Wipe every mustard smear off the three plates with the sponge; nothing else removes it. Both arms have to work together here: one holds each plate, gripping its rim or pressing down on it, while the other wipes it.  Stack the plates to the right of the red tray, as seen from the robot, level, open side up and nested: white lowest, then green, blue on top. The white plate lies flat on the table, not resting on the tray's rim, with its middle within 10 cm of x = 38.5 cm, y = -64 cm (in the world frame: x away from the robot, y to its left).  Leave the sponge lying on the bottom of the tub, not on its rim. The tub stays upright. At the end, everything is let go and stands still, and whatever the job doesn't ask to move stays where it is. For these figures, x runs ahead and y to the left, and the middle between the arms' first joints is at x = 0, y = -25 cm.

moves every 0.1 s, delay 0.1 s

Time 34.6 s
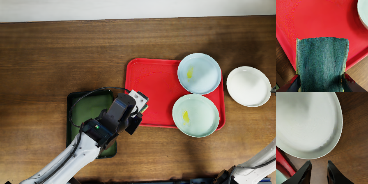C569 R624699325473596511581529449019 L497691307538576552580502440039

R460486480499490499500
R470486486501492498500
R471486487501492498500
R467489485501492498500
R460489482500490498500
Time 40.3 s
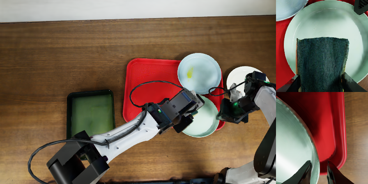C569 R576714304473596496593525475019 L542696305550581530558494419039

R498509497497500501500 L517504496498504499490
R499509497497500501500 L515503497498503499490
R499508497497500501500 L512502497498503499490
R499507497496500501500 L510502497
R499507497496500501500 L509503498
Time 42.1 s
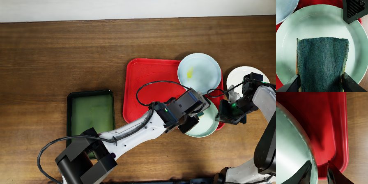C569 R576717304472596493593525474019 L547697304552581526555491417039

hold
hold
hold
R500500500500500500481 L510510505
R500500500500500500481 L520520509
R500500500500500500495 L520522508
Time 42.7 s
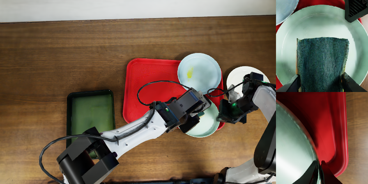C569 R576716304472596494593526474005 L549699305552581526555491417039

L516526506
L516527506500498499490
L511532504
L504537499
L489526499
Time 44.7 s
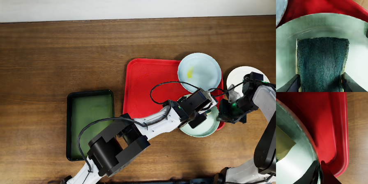C569 R576716304472596494593526474004 L559714311554580528554493416039

L468506481496499502490
L469508493496499503490
L476509504497499502490
L479509510497499502490
L481509518498499503490
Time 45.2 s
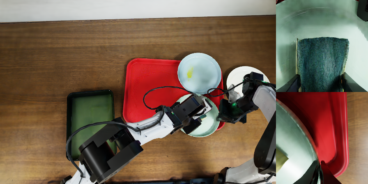C569 R576716304472596494593526474004 L554714307555580526553490416039

L484510523499498503490
L497511523499498503490
L509510520
L515509508
L516508499
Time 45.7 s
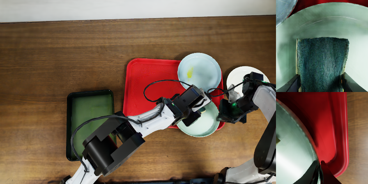C569 R576716304472596494593526474004 L555715314554580525555490417039

L508493498
L504478499
L501473504
L494463504502498498490
L486456498503498497490
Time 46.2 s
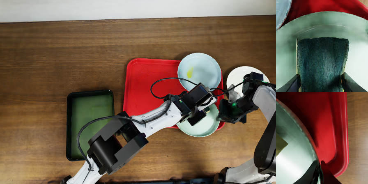C569 R576716304472596494593526474004 L558713313550583522554490416039

L481447495503498496490
L473450488503498496490
L466464481502498497490
L460479475
L467488481
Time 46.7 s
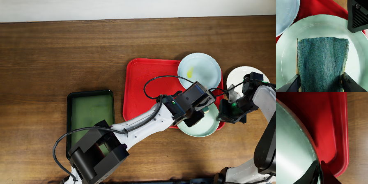C569 R576716304472596494593526474004 L551699308552582524553490416039

L469486482
L467483480501498498490
L463481477502498498490
L470481482502498498490
L474485485502498498490
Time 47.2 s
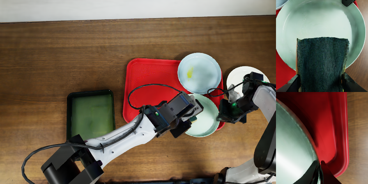C569 R576716304472596494593526474004 L539695299552582524553490416039

L475491485
L475495485
L478494487
L481495489
L482496490
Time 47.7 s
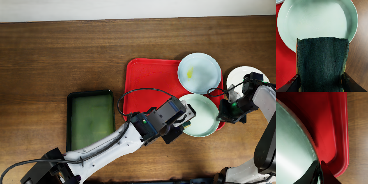C569 R576716304472596494593526474004 L533691294553581524553490416039

L484497491
L484497491
L485498492
L485498491
L487499493
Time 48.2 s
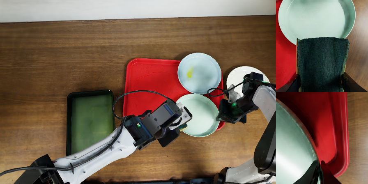C569 R576716304472596494593526474004 L529689292553581524553490416039

L489499495
L490500496
L490501496
L491501497
L491501497
L493499498
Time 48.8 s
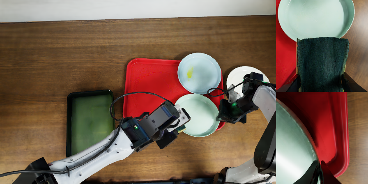C569 R576716304472596494593526474004 L528689290553581524553490416039

L495500499
L497501500
hold
hold
hold
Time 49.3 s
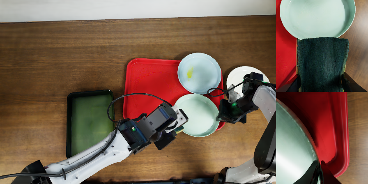C569 R576716304472596494593526474004 L526689290553581525554490417039

hold
R501487505
R501474511
R502453511
R502438514506499499497
R512436517509502499497
R523439521512504498497
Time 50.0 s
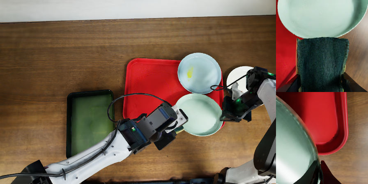C569 R576705302471595486593524471004 L526689290553581525555490417039

R534461525512507498497
R541479525511507498497
R543490523510507499497
R529494518507503500497
R529495519507503499497
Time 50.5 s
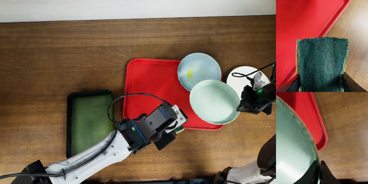C569 R589695307472596496589524461004 L526689290553581525555490417039

R534494524509504499497
R543495527509506499497
R532494521508503499497
R531494521509503499497
R535493523509504499497
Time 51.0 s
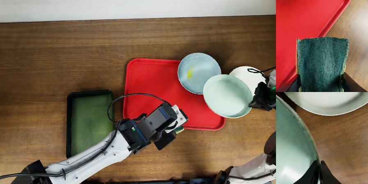C569 R600697312473596500585524453004 L526689290553581525555490417039

R544494527510507498497
R531494522509504499497
R530493521509504499497
R534493524509505499497
R543494526510508499497
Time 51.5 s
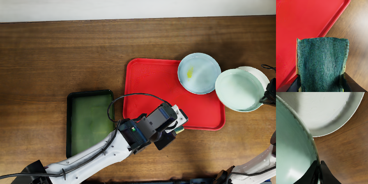C569 R613698317476597506581524447004 L526689290553581525555490417039

R531494520508506500497
R526500519508505501497
R523504520509504500497
R524507520509505500497
R522505517508504501497
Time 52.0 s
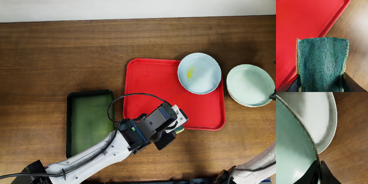C569 R624703322478597511577524441004 L526689290553581525555490417039

R517499516508503501497
R512498515508502500497
R508499513508501500497
R506500512507500501497
R503503508505500502497
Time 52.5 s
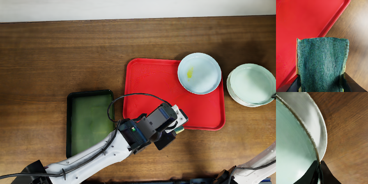C569 R629707324480597514575524439004 L526689290553581525555490417039

R501506507505500502497
R501506506505500502497
R500506505504500503497
R500503505504500503497
R501501505504500503497
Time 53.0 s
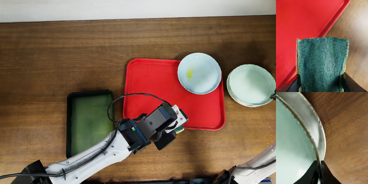C569 R629710325480597514575524439004 L526689290553581525555490417039

R500499505504500503497
R501498506505500502497
R501497506505500502497
R501497505505500502497
R501497505504500502497
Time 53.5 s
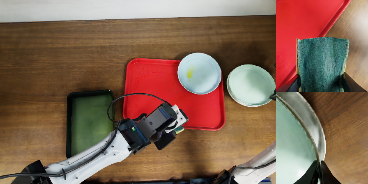C569 R629710325479597515575526439004 L526689290553581525555490417039

R501497504503500501497
R500498503
R501498502
R501499501
hold
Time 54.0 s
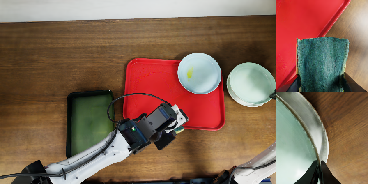C569 R629710326478596518574529439004 L526689290553581525555490417039

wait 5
R500504500500499500497
R499510500500500501497
R498514499
R495518497498500503497
R494516496498500504497
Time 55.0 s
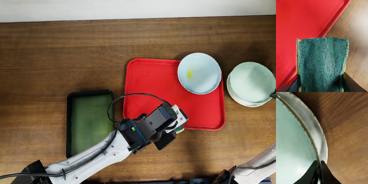C569 R630711327479596520575529440004 L526689290553581525555490417039

R494512497498500503497
R495507497499500503521
R496506498499500502521
R496506497499500502514
R496506497
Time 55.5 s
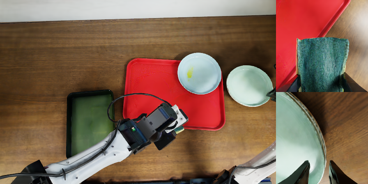C569 R629714327478595520574530440023 L526689290553581525555490417039

R497505497
R498504498
R500515497499500501508
R502525496499500500508
R502524496498500501505
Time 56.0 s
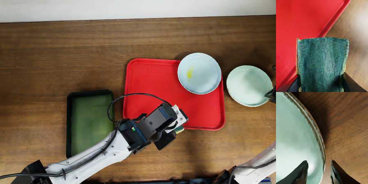C569 R629717326477595520574530440029 L526689290553581525555490417039

R500517495
R506492503
R510474508
R513452509
R515435508503500496500
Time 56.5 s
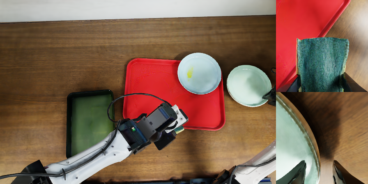C569 R629718326473595516573531439031 L526689290553581525555490417039

R507438510506496495500
R500444514508492494500
R490456519511485493500
R483463524515480493500
R474469528516477494500
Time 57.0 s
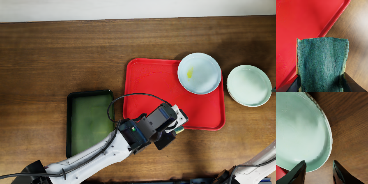C569 R629704328472595516577532445031 L526689290553581525555490417039

R470472528516475494500
R469475526516475495495
R469478524515475496495
R469478524516475496500
R468478524516475496500
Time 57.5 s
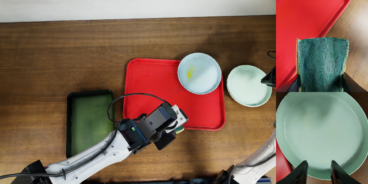C569 R619701338469592522590536476027 L526689290553581525555490417039

R467478524516475496500
R467477524516475496500
R468477524516475496495
R468477524516475496495
R469477526517475496500
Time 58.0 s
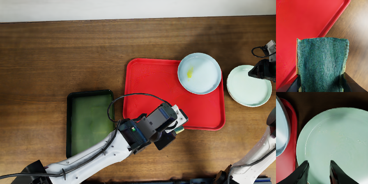C569 R608701346463590525593536509024 L526689290553581525555490417039

R469477528517475496500
R470478529518475496500
R470482529517475497500
R471491527514478498500
R474498524511482498500
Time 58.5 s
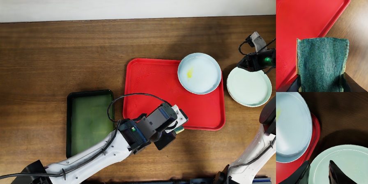C569 R597697355458586528586528542023 L526689290553581525555490417039

R477501520509486499500
R485498515507490499500
R489498513506494499500
R491498512505497499500
R490500510504498500500
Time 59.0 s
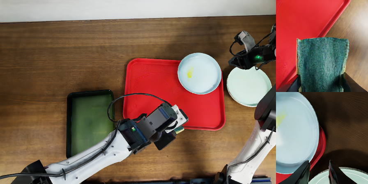C569 R591700360455585528580524556023 L526689290553581525555490417039

R488503507
R488505504
R488506504
R488508504
R489507503
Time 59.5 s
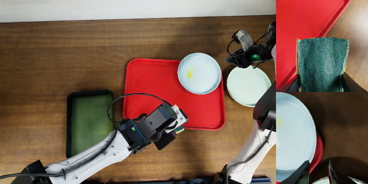C569 R590701363456584530579521558023 L526689290553581525555490417039

R491504501
R492501501
R493500501
R493500501
R493500501
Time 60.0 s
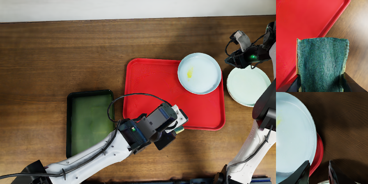C569 R589703363455584530578521558023 L526689290553581525555490417039

R494499501
R496499501
R498499501
hold
hold
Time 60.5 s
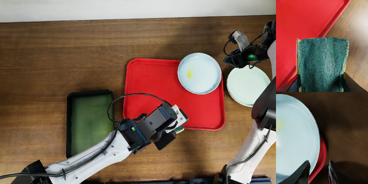C569 R587703363454584529578522558023 L526689290553581525555490417039

R498504502500500499493 L507501513501498500490
R495507503501500499493 L514503527503497500490
R494509502 L518502531504497500490
R494510500 L519497539506496499490
R496509502 L521493543508497499490
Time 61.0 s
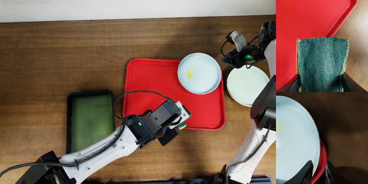C569 R586705364455584530578521558016 L530693295551582527556491418039

R496510502500500499500 L523494547508497499490
R497510501 L517495536507498499490
R497509500 L516496536507498499490
R498508500 L519495540507497499490
R497509501500501498500 L522496547508497499490
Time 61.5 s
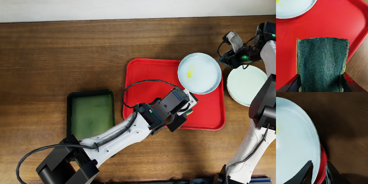C569 R584707366454584531578521559016 L537694308551579534560496420039

R498508500 L516496537507497500490
R498507499 L515496537507498500490
R500506500 L518495540507497500490
R500507501 L521496547508497500490
R500507500 L515497537507497500490
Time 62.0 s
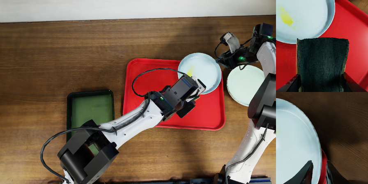C569 R582710366455583532578520559016 L545695322550577541563501422039

R500508500 L515498537507497500490
R500509500 L516497539507497500490
R500510501 L517496541507497500490
R501509500 L513498536506497500490
R501508499 L507498526505498501490
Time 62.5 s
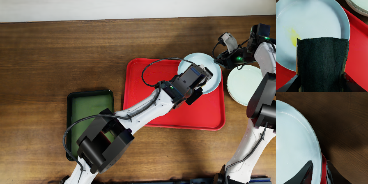C569 R581712367454583532578520559016 L553696334549573548566505425039

R502507499 L506498522504499501490
R502507500 L506497521504499501490
R502507500 L505498521504499501490
R502507500 L503499519503499501490
R502506500 L502500518503499501490
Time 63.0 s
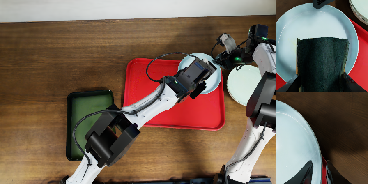C569 R580713368454583532578521559016 L556697340548571551567508426039

R503505500 L503499517503499501490
R503505499 L503499516503499501490
R503506499 L503499516502499501490
R503506499 L501499514
R503505499 L500498512
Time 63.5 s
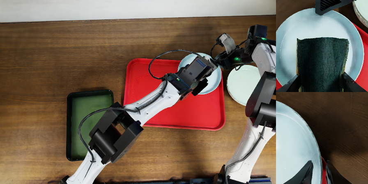C569 R580714368454583532578521559016 L558697344548571552567509427039

R503505499 L499498510
R503504499 L499498509
R503504499 L499498508
R503504499 L499499508
R503503499 L498499506
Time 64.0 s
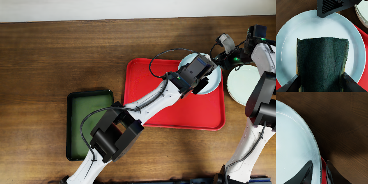C569 R580714368455584532579520558016 L558697345547571553568509427039

R502502499 L499500504
hold
hold
hold
hold
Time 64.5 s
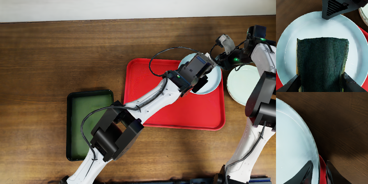C569 R580715368456584531579520558016 L558697346547570553568510427039

R500499500500500501484 L506510508
R500499500500500501484 L513520517
L512524517
L509532515
L509533514
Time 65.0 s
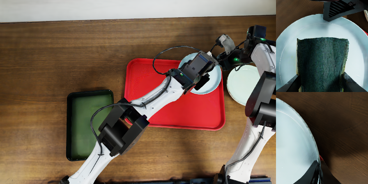C569 R580715368456584531579520558004 L561703351546570554568511427039

L507521511
L504523507
L503525506
L496517503
L486513497
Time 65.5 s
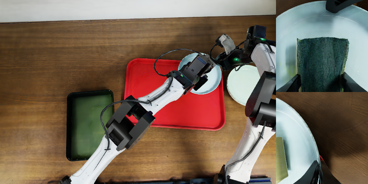C569 R580715368456584531579520558004 L563714355546570555568511428039

L482509498
L480507500497500502490
L480506504497499502490
L479505508497499503490
L483504516497499503490
